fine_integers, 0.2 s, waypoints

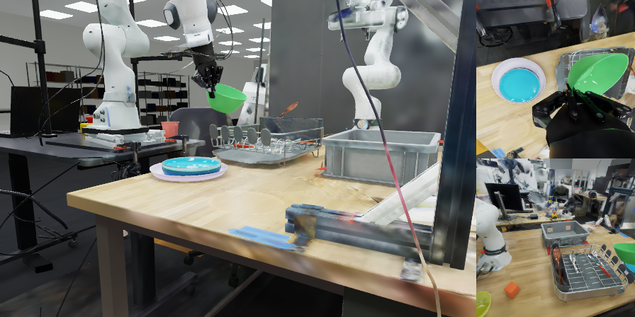R 405 54 251, 3 31 -95, 23 92 31, 4. Camera 1098 -900 237, -52 84 -18, 85 53 0
40472,5439,25122,-3620,-30784,-4992,410

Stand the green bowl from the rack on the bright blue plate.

41476,-3278,22304,-2756,-32385,-5564,0
